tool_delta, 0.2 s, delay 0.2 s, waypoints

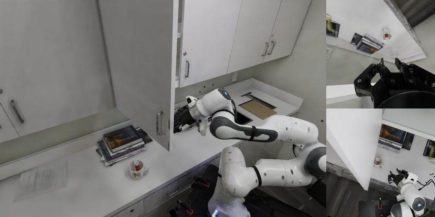R 39 643 757, -66 73 19, -31 -4 -95, 43. Camera 1056, 0 56 83, 100 0 0

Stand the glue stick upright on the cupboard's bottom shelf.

R492482561491497487501
